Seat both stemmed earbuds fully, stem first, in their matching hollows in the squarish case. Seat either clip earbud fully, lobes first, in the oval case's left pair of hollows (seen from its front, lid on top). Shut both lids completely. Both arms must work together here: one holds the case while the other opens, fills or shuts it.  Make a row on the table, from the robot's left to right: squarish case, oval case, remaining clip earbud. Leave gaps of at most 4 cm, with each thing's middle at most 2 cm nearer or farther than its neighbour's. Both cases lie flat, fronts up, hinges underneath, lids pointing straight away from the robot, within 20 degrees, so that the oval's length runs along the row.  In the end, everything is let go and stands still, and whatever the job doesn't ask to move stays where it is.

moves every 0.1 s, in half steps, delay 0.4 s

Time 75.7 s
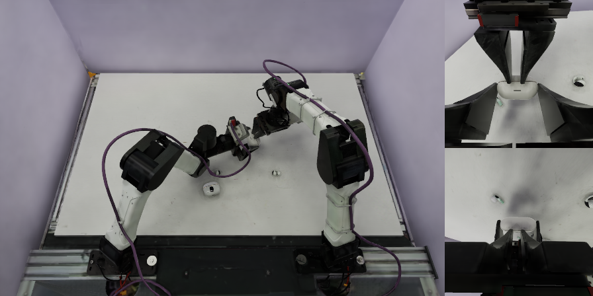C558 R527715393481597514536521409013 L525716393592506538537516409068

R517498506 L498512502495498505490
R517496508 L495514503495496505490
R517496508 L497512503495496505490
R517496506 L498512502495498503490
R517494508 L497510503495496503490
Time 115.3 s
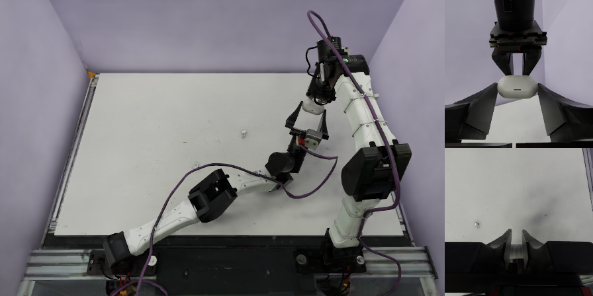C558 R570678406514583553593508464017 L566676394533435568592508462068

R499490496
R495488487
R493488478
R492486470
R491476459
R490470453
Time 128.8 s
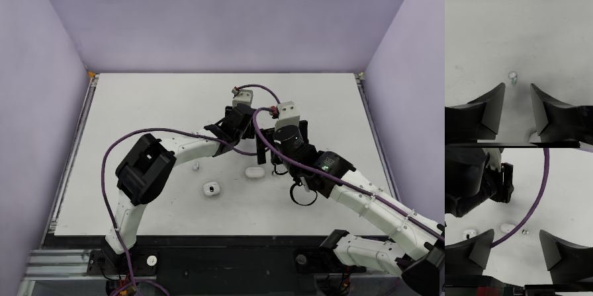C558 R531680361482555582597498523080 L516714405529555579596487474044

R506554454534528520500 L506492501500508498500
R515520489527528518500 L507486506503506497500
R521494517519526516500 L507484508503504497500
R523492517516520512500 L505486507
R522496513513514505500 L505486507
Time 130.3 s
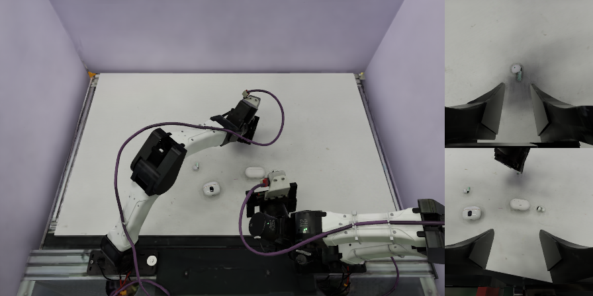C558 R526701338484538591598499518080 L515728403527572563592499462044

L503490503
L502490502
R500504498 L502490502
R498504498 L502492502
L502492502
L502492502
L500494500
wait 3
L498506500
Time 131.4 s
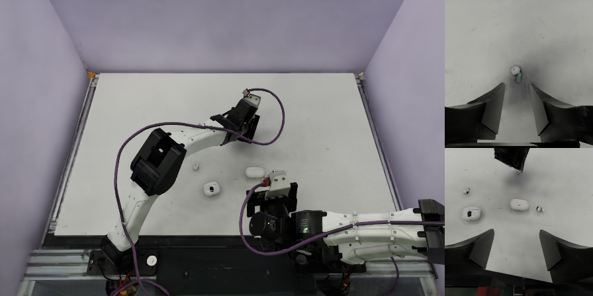C558 R527701338484538591598500517080 L516727404528571564592498462044

L498506498
L501512515498494502500
L505516526498490502500
L507520534498488502500
L498550528495486505500
L485584513487486511500
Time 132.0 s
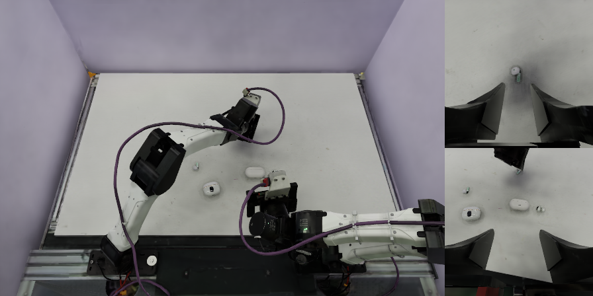C558 R527701338484538591598499517080 L516725404528571565592498462044

L479594502484488515500
L480586496485490513500
L483574492488492510500
L485564493490494508500
L485568493492494508500
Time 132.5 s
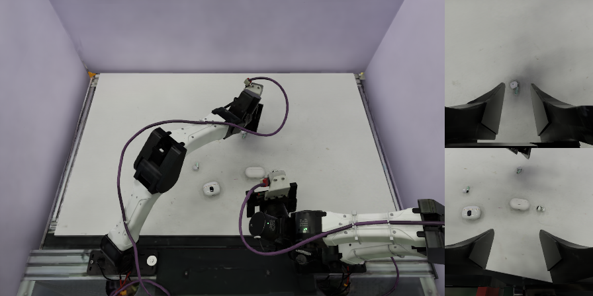C558 R526702338484538591598499518080 L519720411529566569594495466044

L484574490492494508500
L486574491492494508500
L484576488490494510500
L484572488490496510500
L486572489490496510500
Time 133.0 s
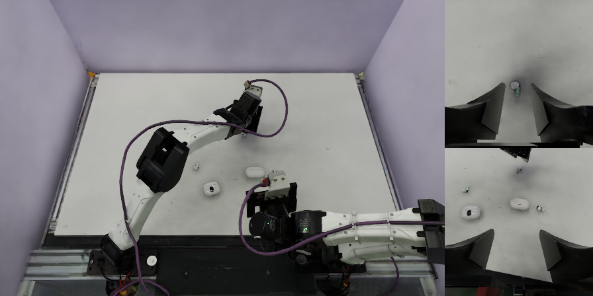C558 R527702338484538591598499518080 L519723411527568569594496467044

L486572489490496510500
L486572489490496510500
L486566489490496508500
L490544490492498507500
L495516495
hold
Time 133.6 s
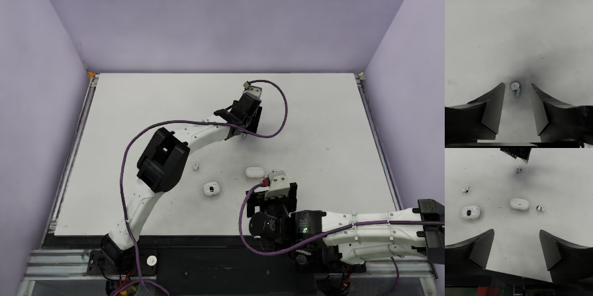C558 R527702338484538591598499518080 L518725411526568569595496468044

hold
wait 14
L500498498500500500486
L501500496500500500486
L500500498500500500472
L500500498500500500481
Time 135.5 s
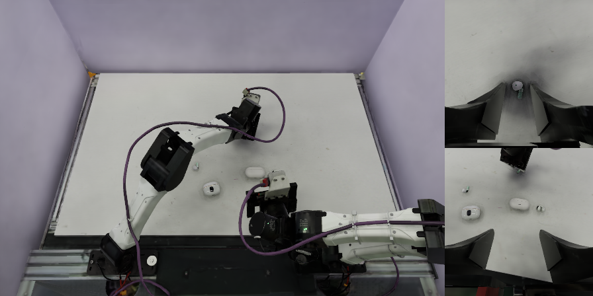C558 R527702338484538591598499518080 L517733410522572566595498470044

L500500498500500500486
L500500498502500500494
L500500498502500500494
L500500498502500500494
L500480500500500498504
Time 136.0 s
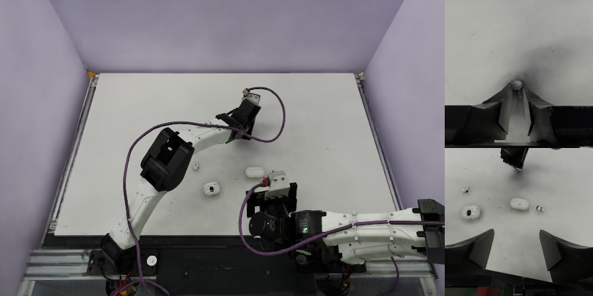C558 R527702338484538591598499518080 L517733410522572566595498470018

L500460500
L500434500
L502408498
L487396487497482495500
L469388475493464494500
L439402454489438493500
L418420443485418495500
L401446429488406497500
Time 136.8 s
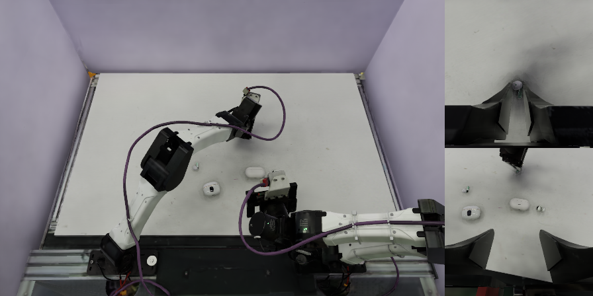C558 R526702338484538591598499518080 L516730409520574564596500470018

L395466421492400500500
L386484415503396503500
L377498409512396509500
L383512417520404511500
L395520429526416512500
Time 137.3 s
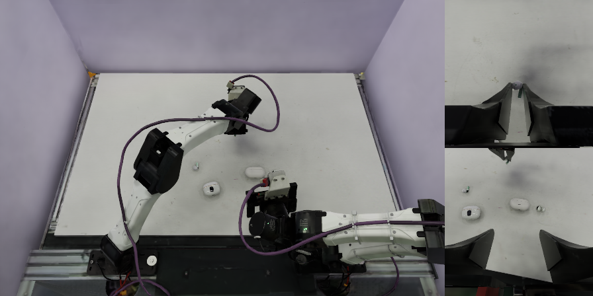C558 R526702338484538591598499518080 L505720402497579561600498507018

L426528457525440510500
L452532477519462506500
L475526494516480502500
L485530501512490503500
L489528502508494502500
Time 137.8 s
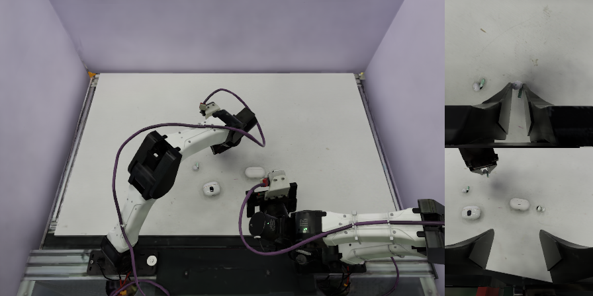C558 R526702338484538591598499518080 L487725386461576552582502557017

L493524503507496504500
L492520500505496503500
L490516498503498507500
L488516497503498507500
L489514495500498508500
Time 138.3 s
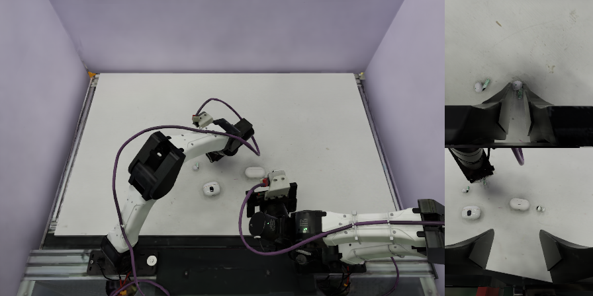C558 R526702338484538591598499518080 L484730385456573552575498567017

L487514495500498508500
L487514495500498508500
L487512493500500508500
L491508494499500506500
L495504497
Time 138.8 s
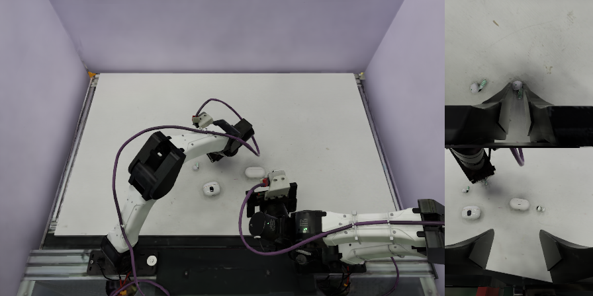C558 R526702338484538591598499518080 L484731385456573553574496567017

hold
hold
hold
L500498500500500500514
L500498500500500500514
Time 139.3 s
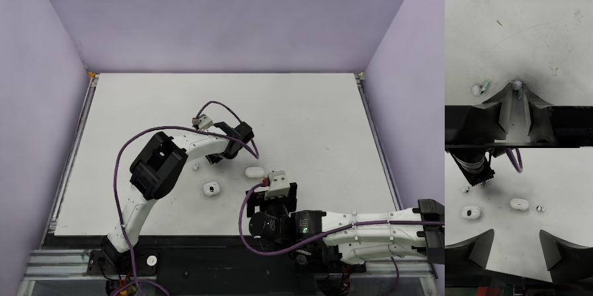C558 R526702338484538591598499518080 L483733385454571553574498567017

L500498500500500500512
hold
hold
hold
hold
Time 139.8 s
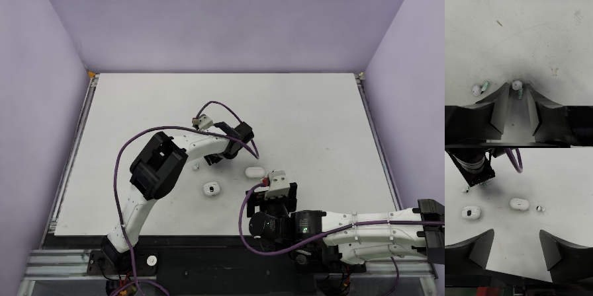C558 R526702338484538591598499518080 L483733385454571553574498567030

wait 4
L506490499
L513484499
R483516504508504502500 L519466496
R464530506516510503500 L526454493
R427538515519512506500 L524434485
R402538519522512511500 L517420477498500502500
R381514529518508520500 L486420452477506493500
R366488534516504530500 L456424429458512485500
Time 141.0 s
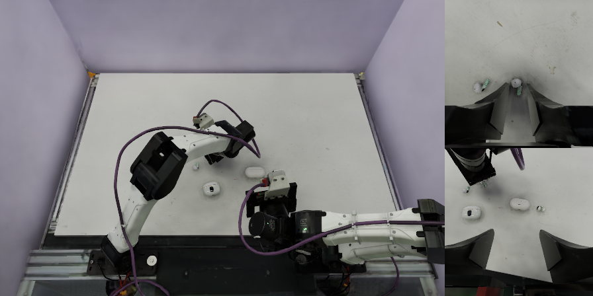C558 R526702338484538591598499518080 L484730384454571553574498567030

R362482541510498527500 L421430405437522470490
R367492546504492517500 L401428394425530459490
R393514546500490510500 L390436396421540448488
R409528539496486507500 L396446397423550442495
R440544521497488505500 L400464398426558436500
